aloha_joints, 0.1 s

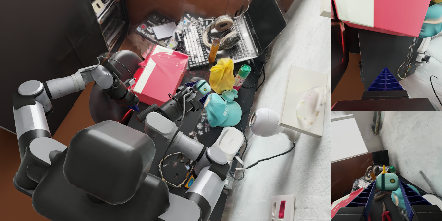R joints -60 -23 63 -101 33 108 7, 533 -127 328, 90 -44 -4, -44 -88 -20, 63. L joints -56 64 -56 -89 101 59 54, 398 150 130, 6 -50 -87, 13 -86 50, 0. Camera 32 -161 1138, 38 16 -91, 39 -92 0
[-0.969, 1.112, -0.982, -1.551, 1.764, 1.036, 0.944, 0.00, -1.045, -0.402, 1.095, -1.754, 0.576, 1.880, 0.127, 0.61]

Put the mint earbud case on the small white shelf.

[-0.970, 1.111, -0.979, -1.550, 1.766, 1.035, 0.947, 0.00, -1.081, -0.365, 0.912, -1.742, 0.629, 1.901, -0.058, 0.50]
